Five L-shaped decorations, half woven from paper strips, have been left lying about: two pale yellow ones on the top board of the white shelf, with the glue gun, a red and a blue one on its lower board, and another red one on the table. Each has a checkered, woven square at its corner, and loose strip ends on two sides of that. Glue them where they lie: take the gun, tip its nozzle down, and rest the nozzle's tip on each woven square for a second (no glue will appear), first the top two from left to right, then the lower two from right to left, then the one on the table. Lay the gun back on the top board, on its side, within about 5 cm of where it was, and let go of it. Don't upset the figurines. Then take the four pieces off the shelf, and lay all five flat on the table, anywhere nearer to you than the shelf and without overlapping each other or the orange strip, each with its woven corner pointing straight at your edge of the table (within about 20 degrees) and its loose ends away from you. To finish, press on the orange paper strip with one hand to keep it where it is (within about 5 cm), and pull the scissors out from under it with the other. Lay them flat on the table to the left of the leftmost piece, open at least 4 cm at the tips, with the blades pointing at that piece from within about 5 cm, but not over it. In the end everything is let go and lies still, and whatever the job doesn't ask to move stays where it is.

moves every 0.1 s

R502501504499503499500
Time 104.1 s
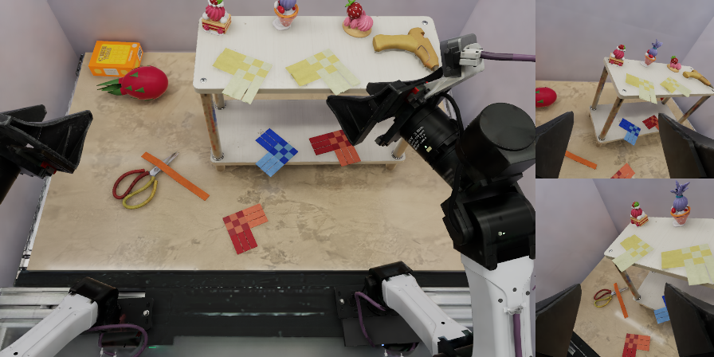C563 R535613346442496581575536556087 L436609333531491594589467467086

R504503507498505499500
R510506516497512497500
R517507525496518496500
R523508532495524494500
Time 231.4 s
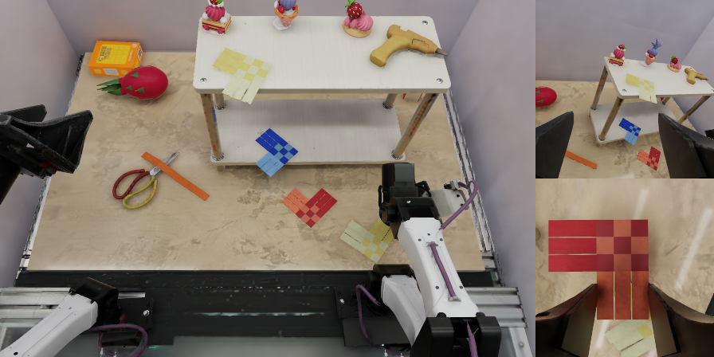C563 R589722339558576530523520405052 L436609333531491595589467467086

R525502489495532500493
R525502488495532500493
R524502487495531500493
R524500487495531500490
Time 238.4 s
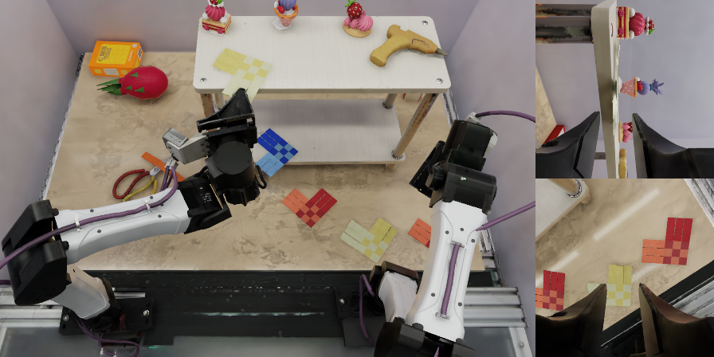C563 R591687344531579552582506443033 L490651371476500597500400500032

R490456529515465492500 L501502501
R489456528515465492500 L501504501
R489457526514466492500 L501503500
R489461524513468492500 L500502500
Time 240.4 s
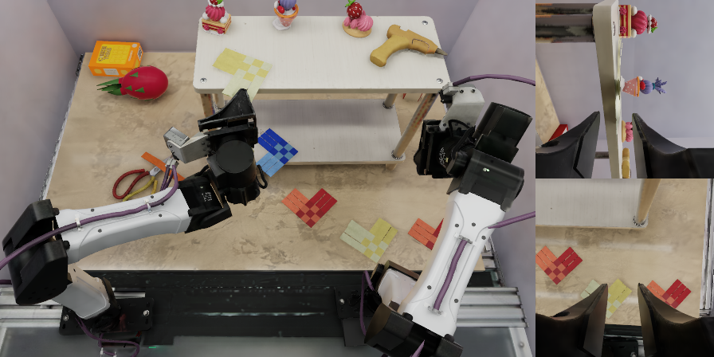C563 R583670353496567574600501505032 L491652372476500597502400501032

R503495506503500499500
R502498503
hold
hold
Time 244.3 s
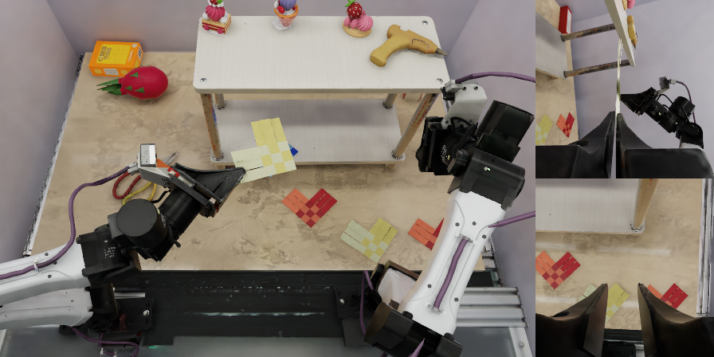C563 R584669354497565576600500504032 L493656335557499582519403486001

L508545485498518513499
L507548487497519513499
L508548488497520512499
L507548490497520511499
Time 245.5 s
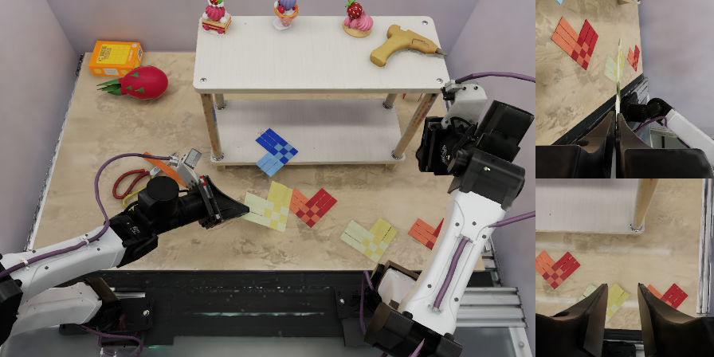C563 R584669354497565576600500504032 L494701336583533546542410487001

L504531491504524500499
L503533491504524500499
L502531491504523500499
L502528492505521499499
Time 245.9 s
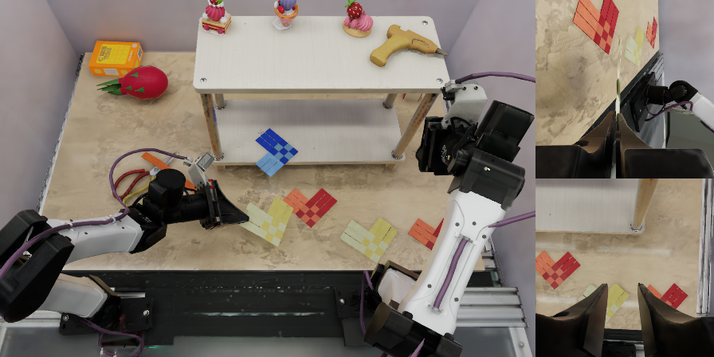C563 R584669354497565576600500504032 L493716337587539529545412485001

L502517493505518498499
L504509494507515496499
L505502497508512495499
L506501500508510495499
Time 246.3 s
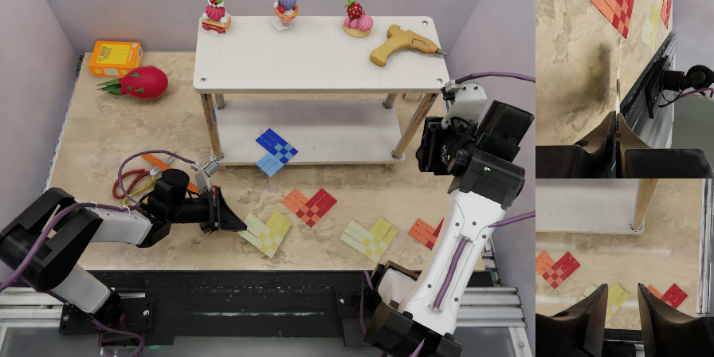C563 R584669354497565576600500504032 L492724335589542518545412482001

L506501501507508495499
L505498502507507495499
L505497502507506495499
L504495502506505496499
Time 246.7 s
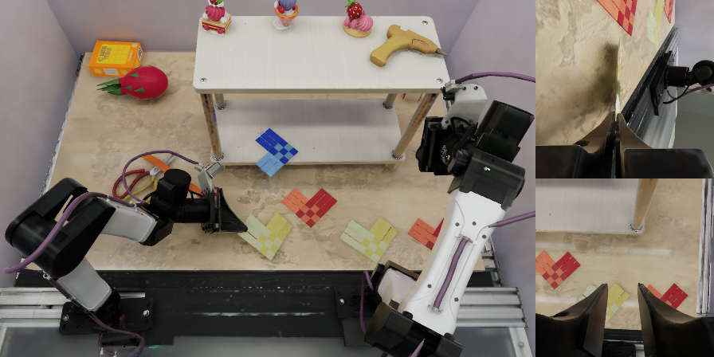C563 R584669354497565576600500504032 L493727335590540516543412479001

L504498501506504496499
L504500500505504497499
L503502500505503497499
L502501499504503498499
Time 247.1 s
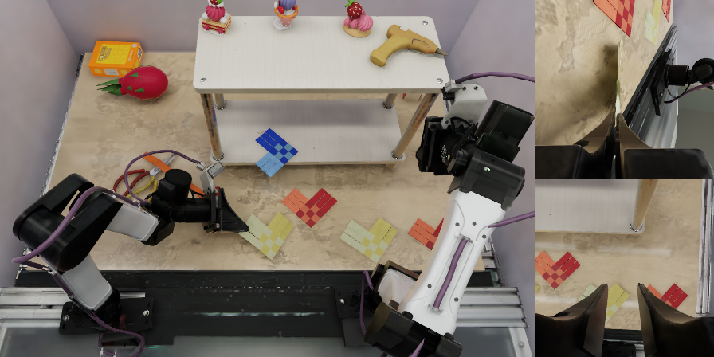C563 R584669354497565576600500504032 L494727336591538515541412476001

L501500499503502498499
L501499498502502499499
L501499498502502499499
L500499498
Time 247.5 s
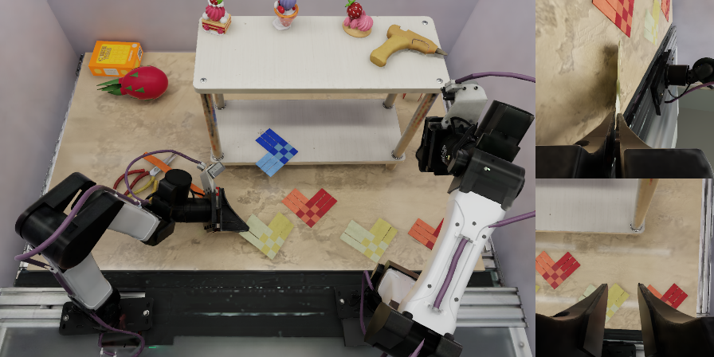C563 R584669354497565576600500504032 L494728336591538515540412476001

L500499498
L500499498
L500499498
L500499498
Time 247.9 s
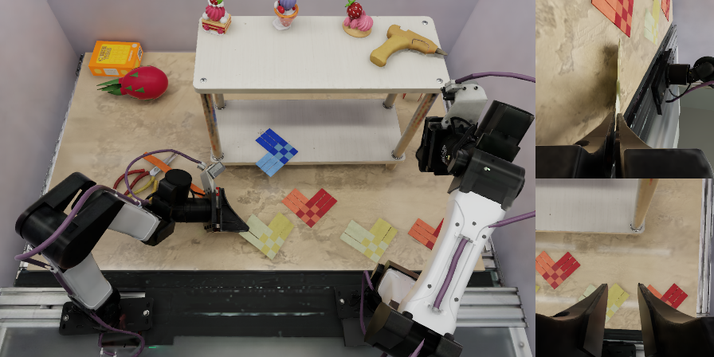C563 R584669354497565576600500504032 L494728336592538514540412474001

L500499498
hold
hold
hold
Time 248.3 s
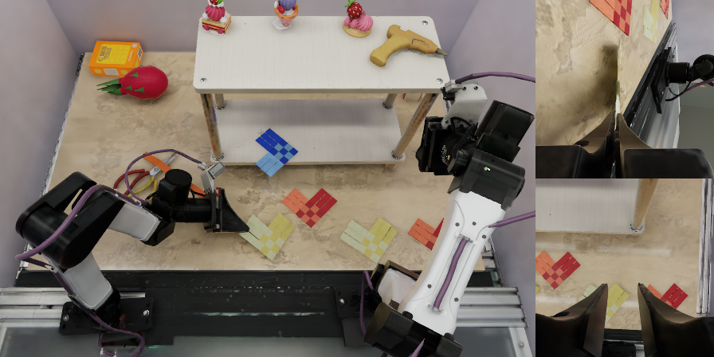C563 R584669354497565576600500504032 L494727335592537514540412474001

hold
hold
hold
hold
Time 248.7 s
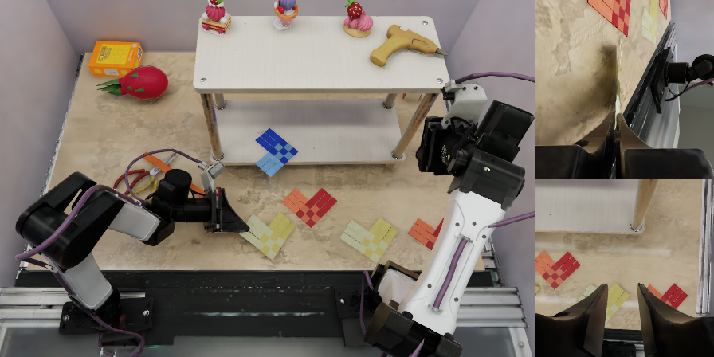C563 R584669354497565576600500504032 L494727335592537514539412473001

hold
L499502499500500500514
L499502500500500500506
L499503500500500500508
L498504501
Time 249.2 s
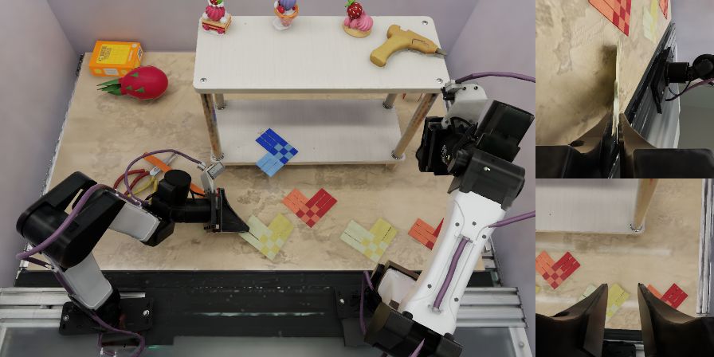C563 R584669354497565576600500504032 L494728335592537514539412473008

L495505503500500500510
L492505505500500500507
L489502508500500500508
L487498509
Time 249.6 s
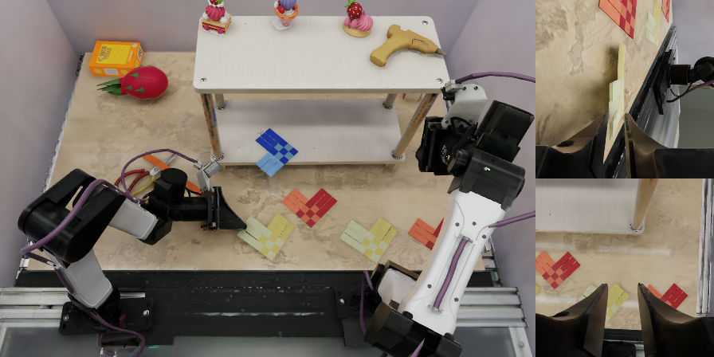C563 R584669354497565576600500504032 L491729338592536515539412474018

L487490508500500501500
L489482507500499501500
L495476508501494500500
L500473510502489499500
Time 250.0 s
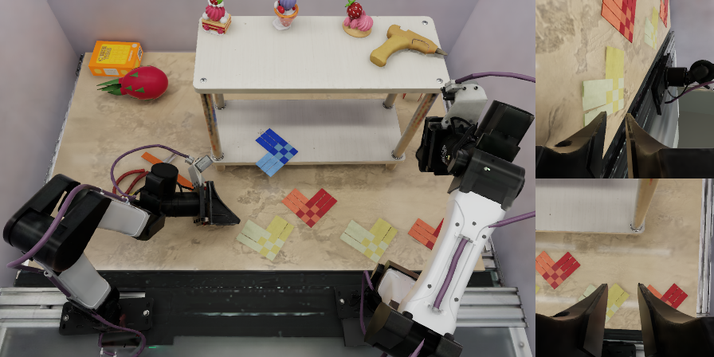C563 R584669354497565576600500504032 L488724340592535519539412474019

L504480512501481499500
L504489514498474499500
L505492515498471498500
L506489521500468496500
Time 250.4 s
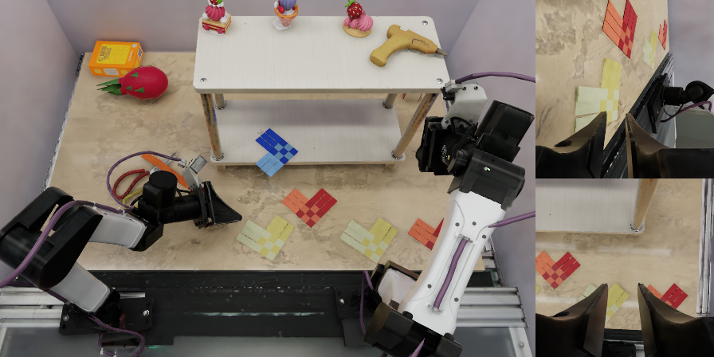C563 R584669354497565576600500504032 L488723341586537534545412482019

L504484526502466494506
L504481528504465493506
L502480528504465492507
L501479529505464491500
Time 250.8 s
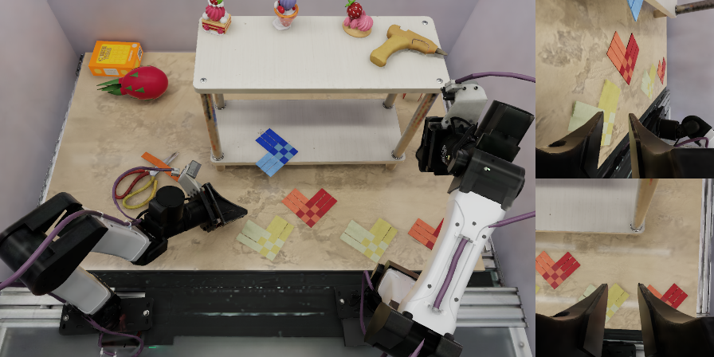C563 R584669354497565576600500504032 L491722344576535555546412492026

L499481528505463491506
L497484527504463491500
L494488526503463491506
L492490526503463491500
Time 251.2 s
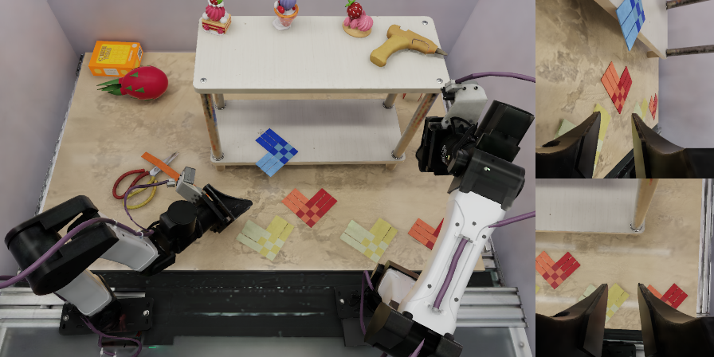C563 R584669354497565576600500504032 L492720348559530575543410501032

L492488526505462490505
L494485526506463489500
L496482527508463488505
L495481526509463487500
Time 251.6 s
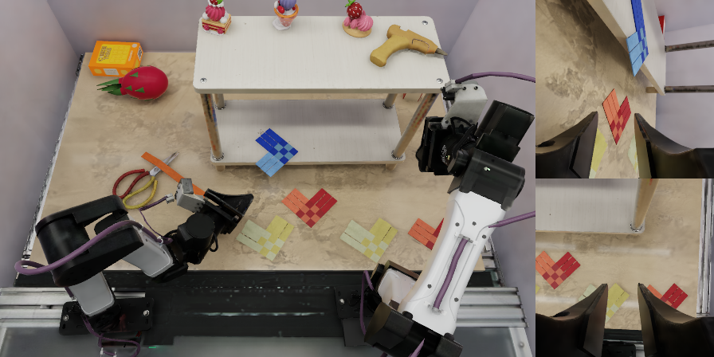C563 R584669354497565576600500504032 L492721352538525589538408509037

L494483524509463486505
L494486522508464486500
L496489523508464485500
L499492524509465484500
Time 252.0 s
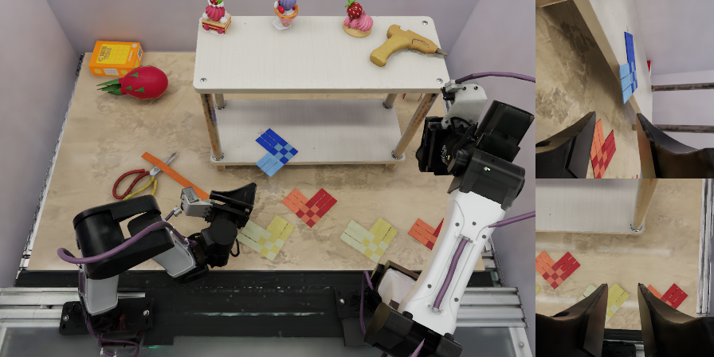C563 R584669354497565576600500504032 L494720358513516598526404512041

L504498525508469485500
L507502523507474487500
L504500516505481490500
L505498513504486493500
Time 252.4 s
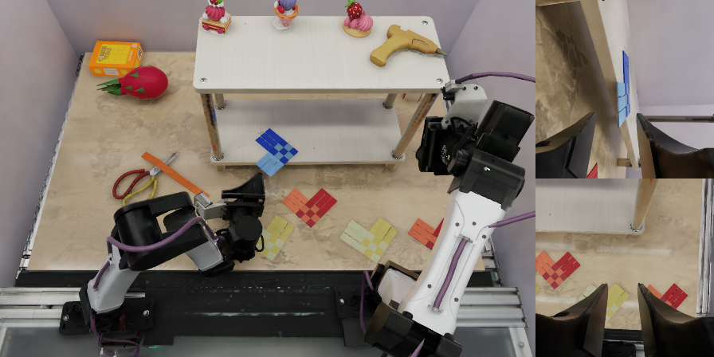C563 R584669354497565576600500504032 L497722365495510599514402510041

L505498511503490496500
L508500512502492497500
L508501512501494498493
L505500510500495499493
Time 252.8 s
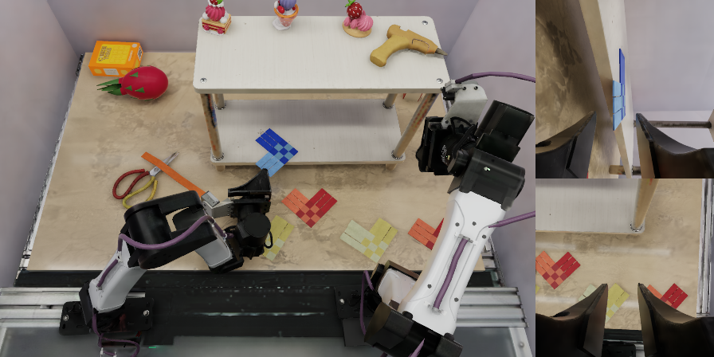C563 R584669354497565576600500504032 L501721367492508599510401508037

L504500509500495500495
L503502510500495501500
L503504509499496502500
L503505508499496503500
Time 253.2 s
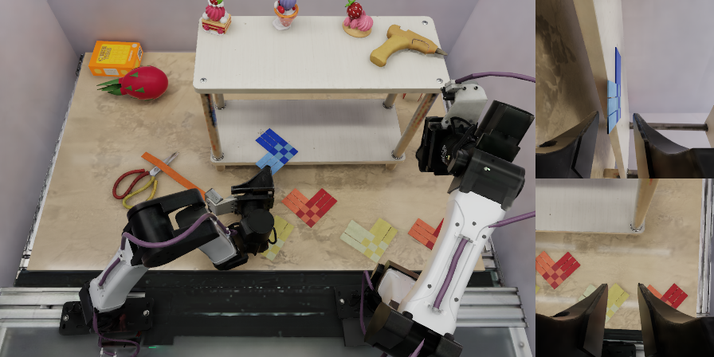C563 R584669354497565576600500504032 L503721370491507599508401508034

L503504508499496503500
L503503506499497503500
L501504504499497504500
L499505503498497504500
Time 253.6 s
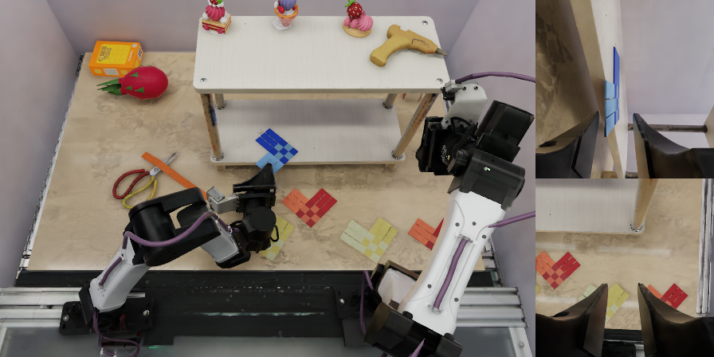C563 R584669354497565576600500504032 L504720371491507599507401507034

L499505502498497504500
L499505502498497504500
L499504502499497503500
L499502502499497502500
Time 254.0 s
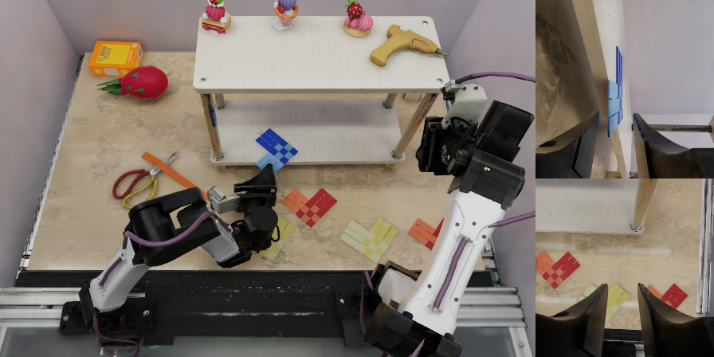C563 R584669354497565576600500504032 L504721371490508599509401508034

L498502502500497501500
L497502501
L498501500
hold
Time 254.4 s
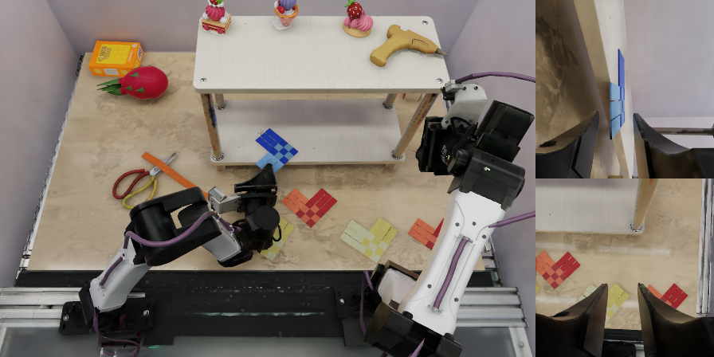C563 R584669354497565576600500504032 L503722371488508599511401509034

hold
hold
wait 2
L502498501
L502497501
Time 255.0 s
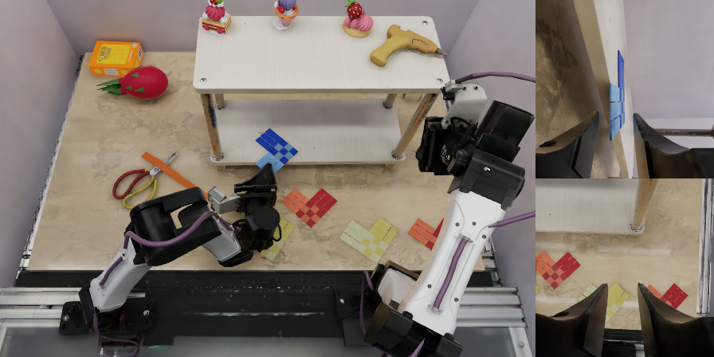C563 R584669354497565576600500504032 L503722371487507599510401509034

L503496502500501499493
L503495503500500500493
L503494503500500500483
L502493503500500500488
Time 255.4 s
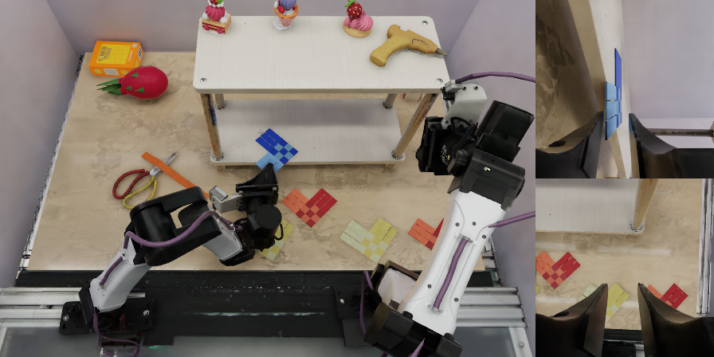C563 R584669354497565576600500504032 L504721372487507599510401509021

L501494502500500500482
L500494502499500500490
L500491501500501500486
L500487500500501499495
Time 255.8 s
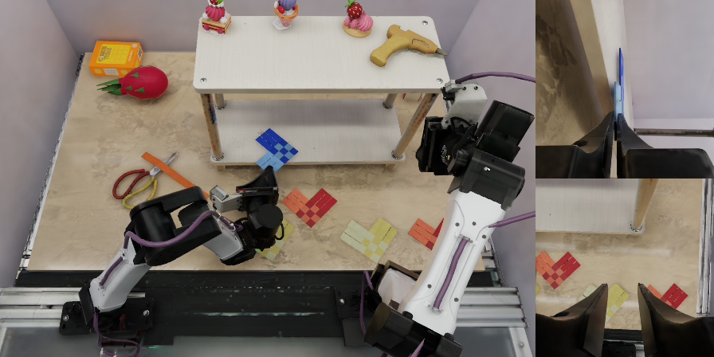C563 R584669354497565576600500504032 L504721372487508599510401509002

L499477496500503499500
L497470491499505501500
L494467487498512503500
L491466483497518504500
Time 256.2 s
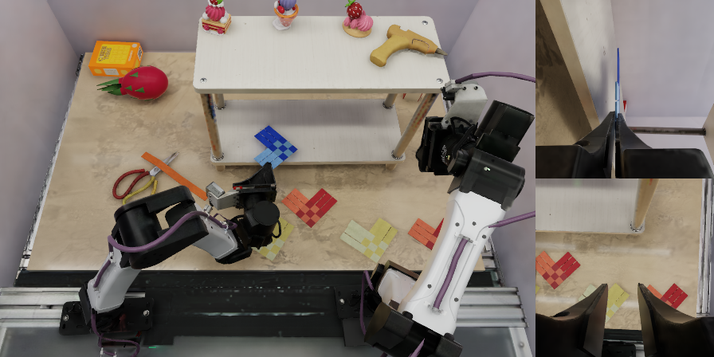C563 R584669354497565576600500504032 L503714370490508599509401509001

L489474482496524506500
L490482482495527507500
L491489482496530508500
L493493480497532509500
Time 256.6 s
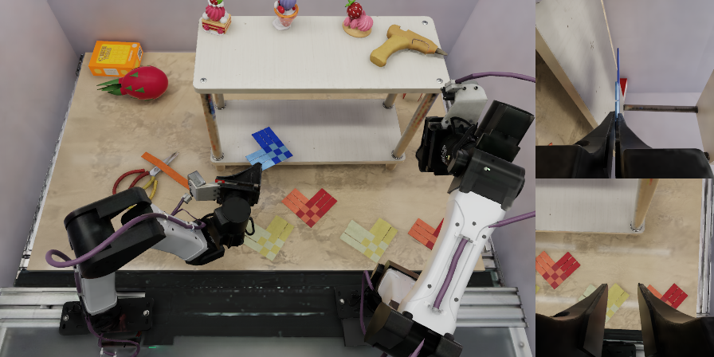C563 R584669354497565576600500504032 L497708367510513599515402511001

L493495477498533509500
L494494475499534508499
L494494474501535508499
L493495472502535507499
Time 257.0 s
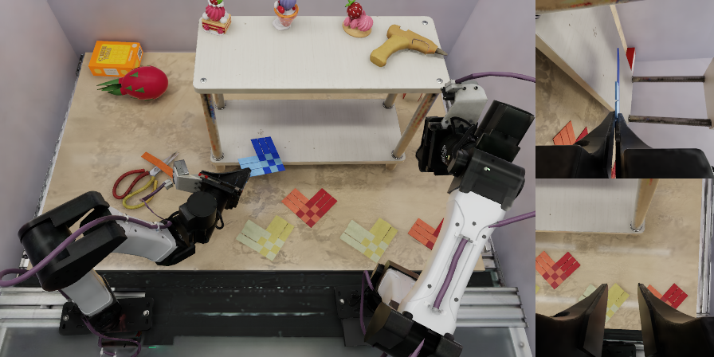C563 R584669354497565576600500504032 L491707363534517593523403510001

L492499471502536508499
L492500469503536508499
L491500468503537508499
L491501466503537508499
